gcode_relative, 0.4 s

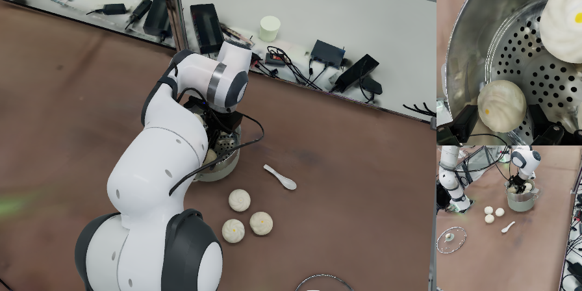R 497 178 174, -53 7 -84, 84 -10 -54, 64. Camera 253 40 953, 34 13 -93, 34 -94 -1

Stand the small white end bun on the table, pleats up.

G91 G1 X-5.2 Y0.6 Z-7.6 A0.0 B0.0 C0.0 S64.2
